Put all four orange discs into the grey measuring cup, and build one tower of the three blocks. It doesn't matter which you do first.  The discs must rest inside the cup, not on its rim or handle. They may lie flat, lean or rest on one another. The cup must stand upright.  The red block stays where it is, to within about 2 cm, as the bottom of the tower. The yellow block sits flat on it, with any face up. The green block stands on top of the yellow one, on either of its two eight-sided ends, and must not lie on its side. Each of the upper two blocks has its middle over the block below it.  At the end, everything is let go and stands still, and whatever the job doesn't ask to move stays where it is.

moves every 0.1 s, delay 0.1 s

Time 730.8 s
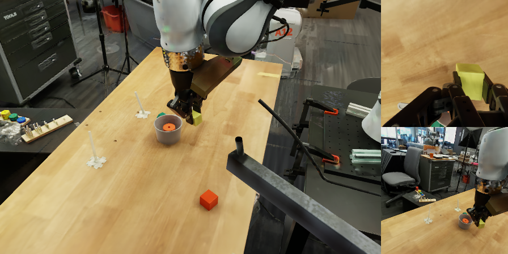C539 R504625401511599512436517425028e590488407

R525505414501507500490
R522524426500506500490
R518541438500506500490
R511554459500505500490
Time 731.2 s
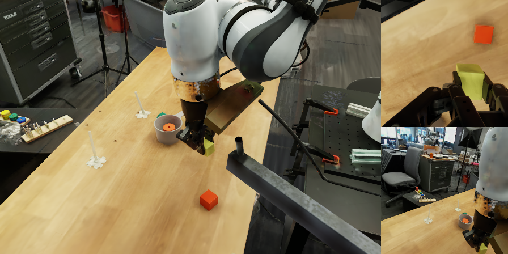C539 R511628376512599513433517428028e589489400

R503560475500504500490
R497551488500503501490
R492540494500503502490
R489523497501502502490
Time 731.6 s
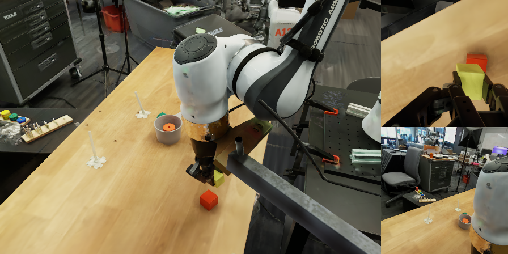C539 R515644370514598511432518429028e583495396

R488511497501502503490
R488503497501502503490
R489500498501501503490
R491501498501501503490
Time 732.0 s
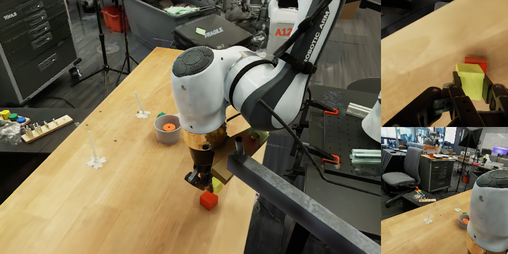C539 R514646370514598511431518429028e581497395

R492501499501501503490
R494502499
R496502499
R498502499
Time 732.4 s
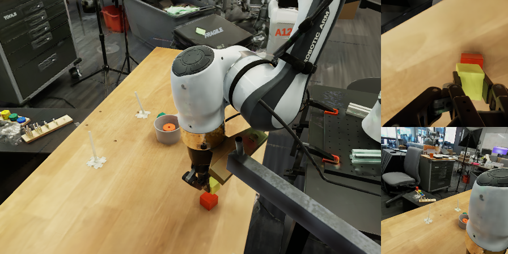C539 R512646370512599512431517430028e581498395

R499502499
hold
hold
hold
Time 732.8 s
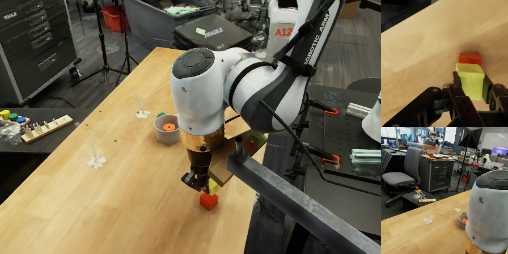C539 R512647370512599512430517430028e580498395

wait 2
R500505500
R500511499
R500515499
R500518499
R499514499
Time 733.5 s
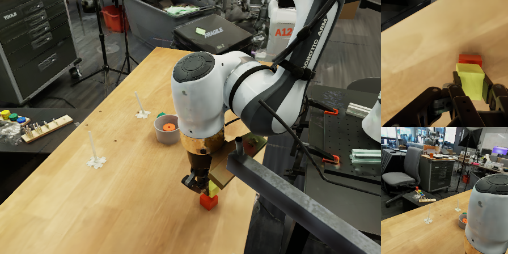C539 R512650370511599512430516430028e579499394

R499508499
R498503499
hold
hold
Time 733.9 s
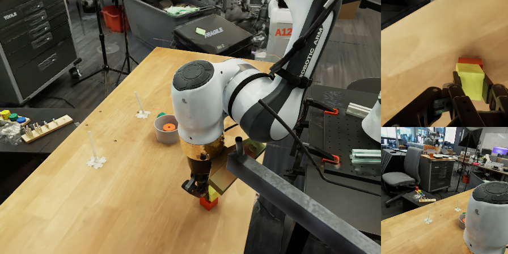C539 R512652369511599512431516430028e578501394

hold
hold
hold
R501500501500500499532
R501500501500500499532
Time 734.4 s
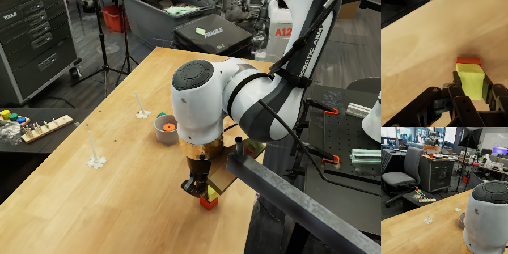C539 R511652369511599512430516430028e578501394

R501489501500500499532
R501479501500500499524
R500465504500500499515
R501453508500500499506
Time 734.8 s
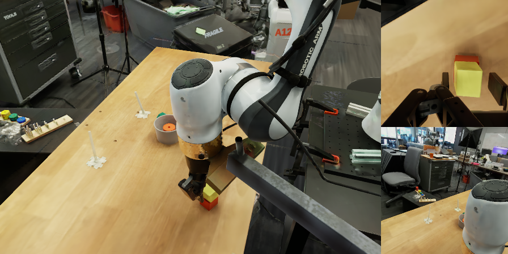C539 R510650369511599512430516430060e579500395

R494454528499500498500
R488460548497500497500
R481475569492501495500
R477487582488501493500
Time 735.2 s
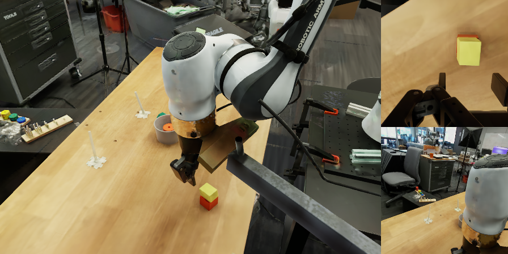C539 R505639379510599511429515431060e581496400

R473495586485501492500
R470500583483501492500
R467504577482501492500
R465507571481501492500
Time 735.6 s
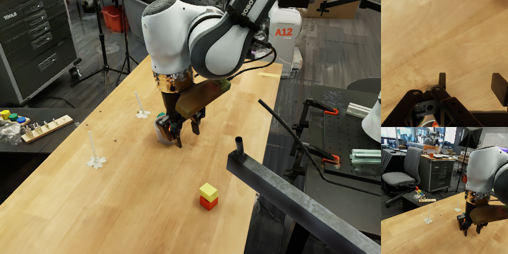C539 R496638408516599499427511432060e578498413

R462509567481500493500
R460509566480500493500
R458510565481500494500
R457511565481500495500
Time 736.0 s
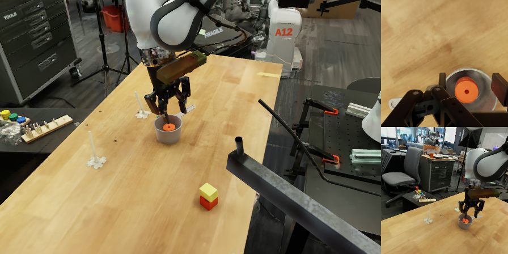C539 R487639433523596486426508433060e571509426

R460514556484500497500
R463517548487500498500
R472520529490499500500
R479521514491498500500
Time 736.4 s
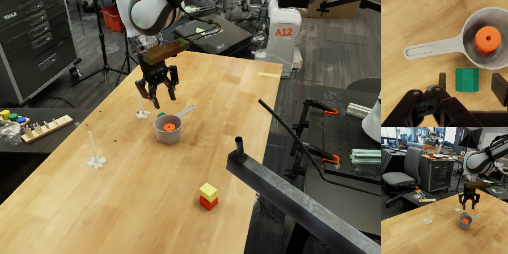C539 R479643452526594478425505434060e565524436

R486514501492498501500
R491506495493498501500
R494499494493499501500
R496495494494499501500
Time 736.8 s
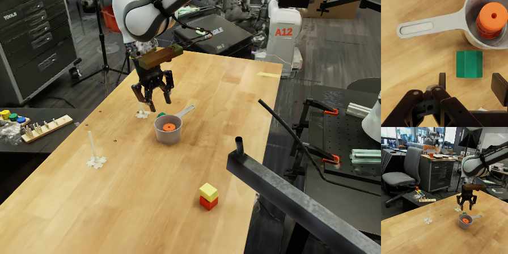C539 R476649454526594477425504434060e562532438

R497494495494499501500
R498495495494499501500
R499496496495499501500
R500499498496500500500
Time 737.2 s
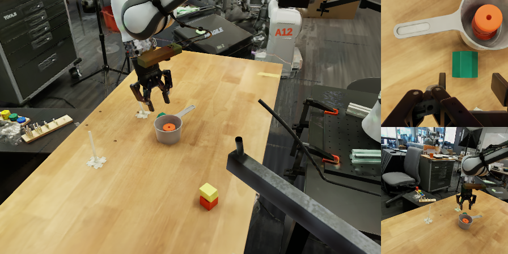C539 R475647453526593474426502433060e562533438

hold
hold
hold
hold
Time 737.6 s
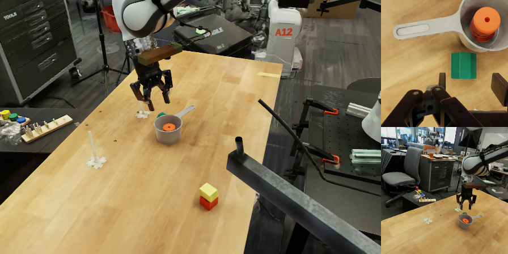C539 R476647453526592472426500433060e562534439

hold
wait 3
R504508497
R507517494
R510528491
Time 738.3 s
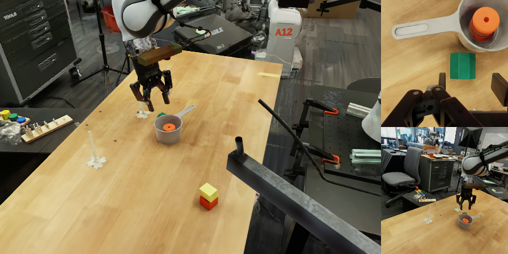C539 R476648452526592471426500433060e562535439

R512536489501501501500
R510535490
R508529491
R505517494
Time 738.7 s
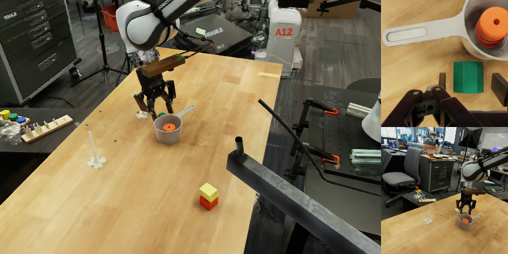C539 R479658449527592471426500433060e562537439

R502508496
R500503498
hold
R502500499
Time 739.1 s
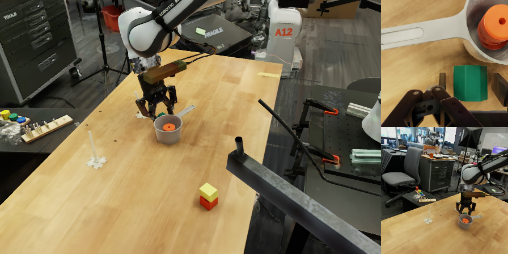C539 R479660449525592471425500433060e561537439

R504499499
R504497500
R503496500
R502496501
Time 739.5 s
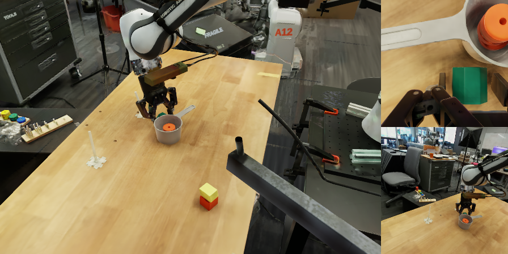C539 R479660448525593472425500434060e562536439

R501498501
hold
R500501501
R500502501
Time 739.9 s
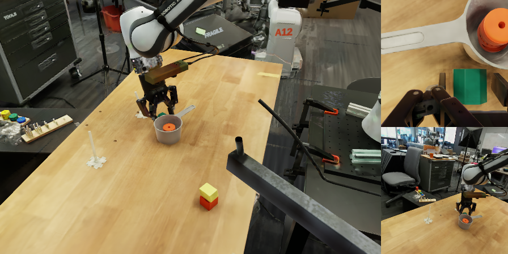C539 R480659448525593472425500434060e562535439

hold
hold
hold
R499501500500500500460
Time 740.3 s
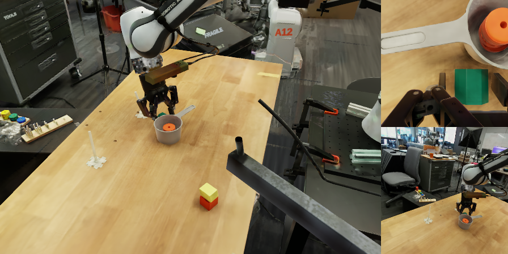C539 R480659448525593472425500434060e562535438

R499501500500500500460
R499501500500500500460
R499501501500500500460
R499501501500500500461
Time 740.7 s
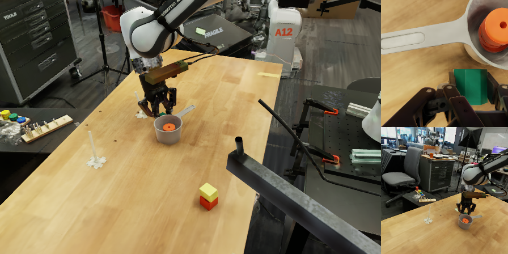C539 R480659448525593472425500433038e562535438

R499501501500500500462
R496491503500500500462
R494482506
R492459507499499502490
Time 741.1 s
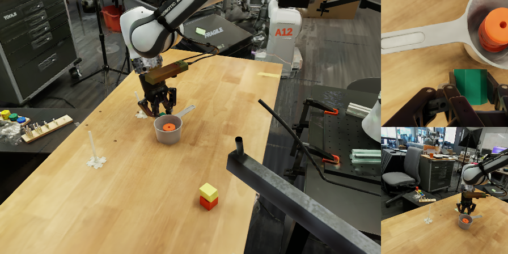C539 R479659449525593472425500434038e562533438

R493438506499497503490
R499424497497490509490
R507418487495483515490
R519429474493477521490
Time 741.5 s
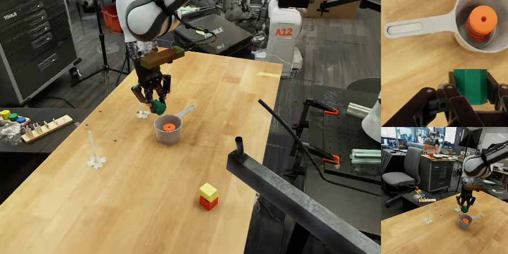C539 R474642450518595474430493429038e566524438

R527441464492474526490
R536458456492472528490
R541470451493471529490
R543480449494471530490
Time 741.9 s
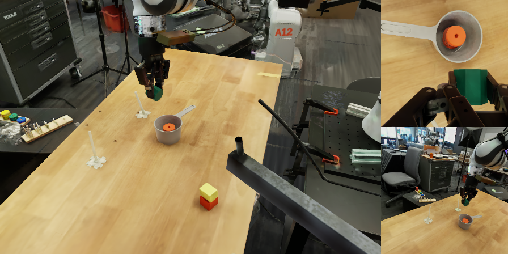C539 R475628439498594467456470415038e577506437

R543486448495471531490
R541490449495471531490
R538491451496470531490
R535490453497470532490
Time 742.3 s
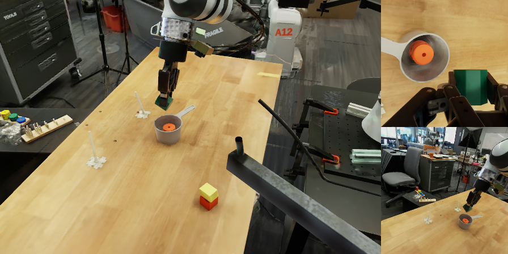C539 R485627423479588457493454411038e588496440

R530489453497470533490
R527489453496471533490
R523489453496471534490
R517490452494471535490
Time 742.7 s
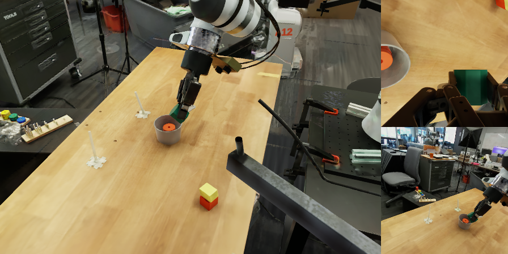C539 R496626408468577445532455417038e595495449

R512490450493471536490
R508488450491471536490
R504486449489472537490
R502485449489473538490
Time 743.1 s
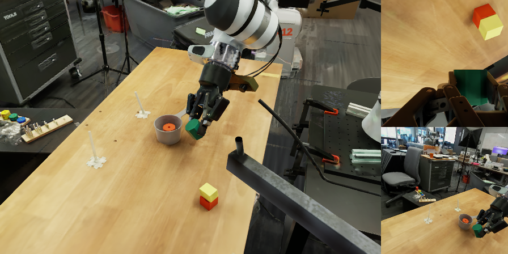C539 R505628393466564431568465435038e599506464

R501486449489473538490
R501492449489476536490
R502498448490479534490
R499509457491485527490
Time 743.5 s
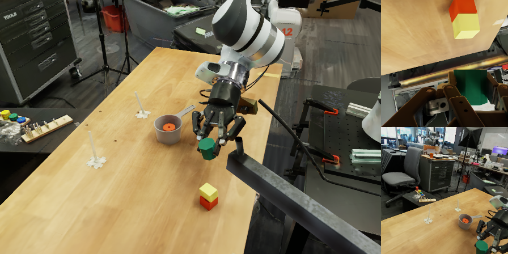C539 R512630376471548417590484460038e599523477

R496520467493490521490
R489521481495495515490
R481519492497498511490
R475508500498500509490
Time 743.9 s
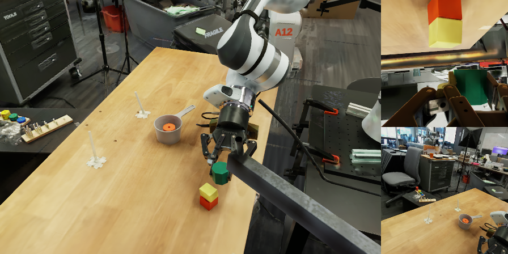C539 R518639367474540412595493469038e597539482

R473499504500501508490
R475494506500501507490
R477491506501501506490
R478491506501500506490
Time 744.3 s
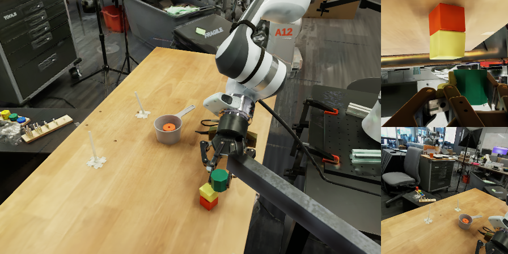C539 R516641366473538412595494469038e597544482

R478491506501500506490
R481491504500500505490
R487492502499500503490
R494495500
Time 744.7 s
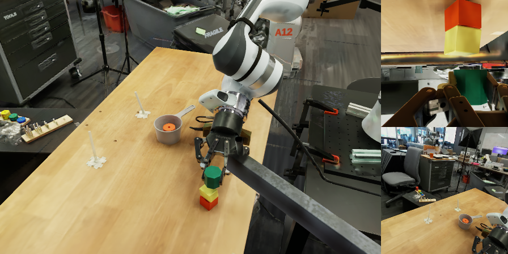C539 R511639368471539412595499469038e596544482

R498497499
R501498499
R502499499
R502499499
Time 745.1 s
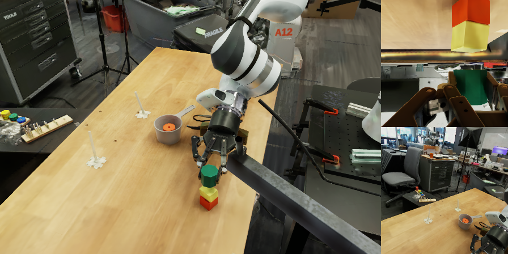C539 R511639368471538412595500469038e596544482

hold
hold
hold
R501500502
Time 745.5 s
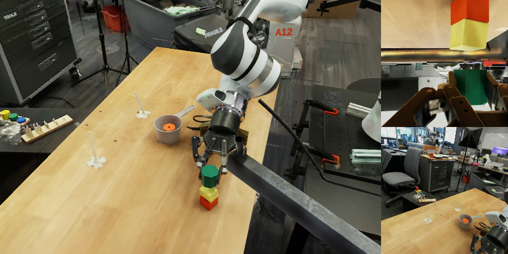C539 R511639368471537412595499469038e596545482

R501501502
R501501502
R501501502
R501506502
R501511501
R500515501
R499517499
R498513497
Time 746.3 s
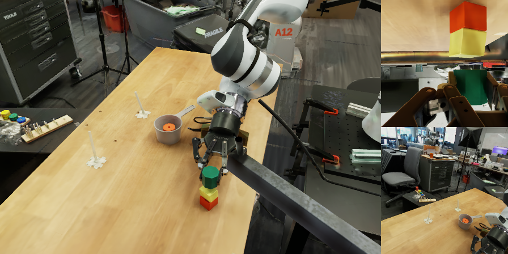C539 R511642369471538412595499469038e596546482

R498509496
R498505495
R498503496
R498503496
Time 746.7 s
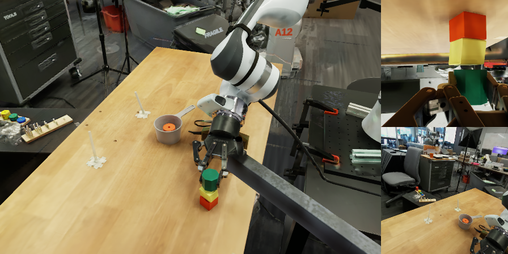C539 R511643369471537412595498468038e596548483

R498503496
R499502496
R499502497
R500502499
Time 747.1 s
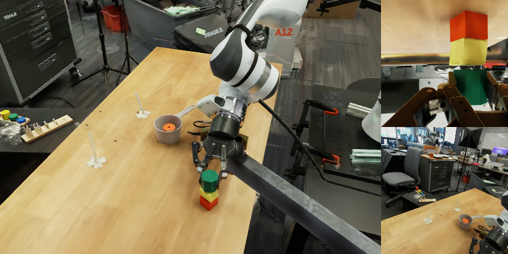C539 R511644368472537412595498469038e595548482

hold
R500501502
hold
hold
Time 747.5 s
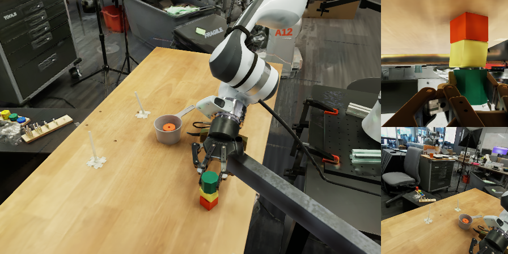C539 R511644368472537412595499469038e595548482

hold
hold
R500499501500501500540
R500499501500501500540
R503496508500501500540
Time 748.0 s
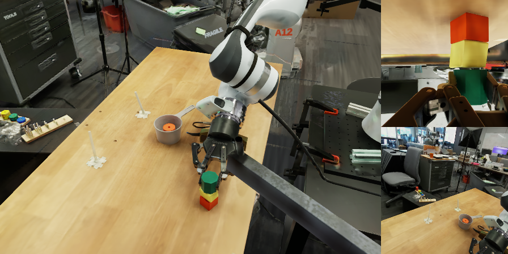C539 R511644368472537412595499469046e595548482

R505493516500501500540
R510482530500501500534
R516472542500500500525
R521461541500498500516
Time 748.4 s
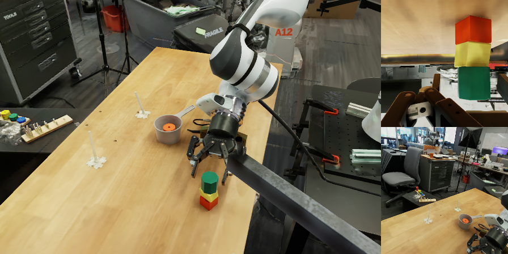C539 R510643373469536412594499466081e599546484

R523455537501497500508
R523460525503496498500
R522467514503496497500
R520480504503496496500
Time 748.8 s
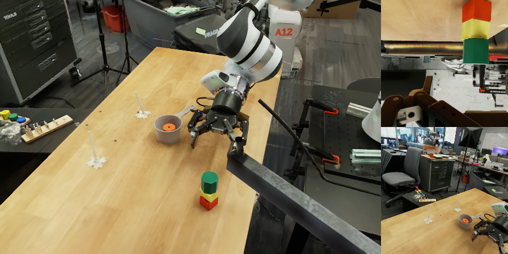C539 R512631384467534412594502465088e608538487

R517488499503496495500
R514494498502497495500
R512495499502497496500
R510496500501498496500
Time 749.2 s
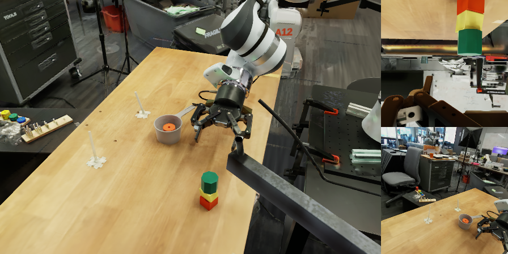C539 R514630384468535412594502467088e610533486

R509496500501498496500
R508496501502498497500
R506497501502498498500
R504498501
